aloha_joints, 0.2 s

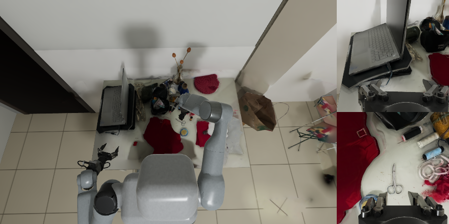R joints 51 80 -133 80 112 -32 -21, 524 -158 100, 1 0 -100, 83 -55 0, 45. L joints 117 -70 -71 -135 -25 33 31, 293 336 204, 79 -21 -58, -24 -97 2, 89. Camera 32 -44 1400, 38 0 -92, -2 -100 -1
[2.038, -1.222, -1.245, -2.358, -0.428, 0.570, 0.535, 1.00, 0.885, 1.402, -2.315, 1.396, 1.956, -0.567, -0.360, 0.50]

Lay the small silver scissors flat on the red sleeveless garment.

[2.038, -1.222, -1.245, -2.358, -0.428, 0.570, 0.535, 1.00, 0.884, 1.424, -2.310, 1.388, 1.973, -0.582, -0.361, 0.51]
